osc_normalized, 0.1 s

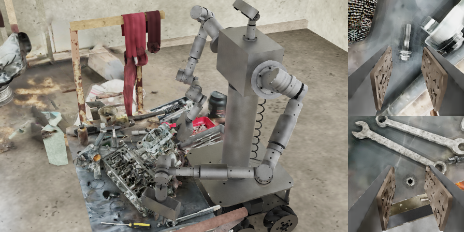R 321 -34 52, 48 -15 -87, -30 -96 0, 29. L 541 421 50, -4 -22 -98, -68 72 -13, 28. Camera 869 1469 1317, -29 -77 -56, -94 35 0

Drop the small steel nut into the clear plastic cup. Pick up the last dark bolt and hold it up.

[0.003, 0.000, 0.002, 0.000, 0.000, 0.000, 0.29, -0.005, -0.004, -0.010, 0.008, 0.000, 0.003, 0.30]
